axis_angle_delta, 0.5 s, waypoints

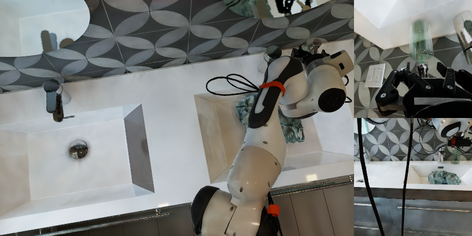R 865 -315 269, 73 -7 -68, 9 100 0, 75. Camera 294 74 1375, 25 3 -97, 12 -99 0

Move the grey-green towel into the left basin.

position: 0.0 -0.2 0.4; rotation: 0.21 -0.97 -0.13 0.4; gripper: 8.8
